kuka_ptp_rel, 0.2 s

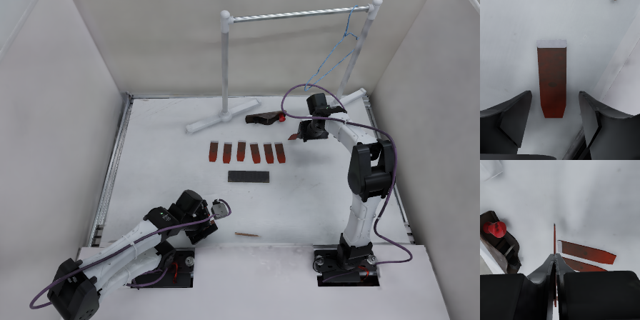R joints 11 115 91 -44 6 97, 464 -197 85, 37 -3 -93, -93 -6 -37, 2. L joints -41 43 19 -38 12 22, 109 182 32, 21 -46 -86, -91 -42 0, 55. Camera -162 53 978, 50 -1 -87, -1 -100 0

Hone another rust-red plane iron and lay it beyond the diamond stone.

R: PTP_REL {A1 0.12, A2 0.38, A3 -0.54, A4 0.88, A5 0.02, A6 0.11}
R: GRIP(0.0)
L: PTP_REL {A1 1.21, A2 0.19, A3 -0.60, A4 0.65, A5 0.63, A6 1.12}
L: GRIP(55.9)
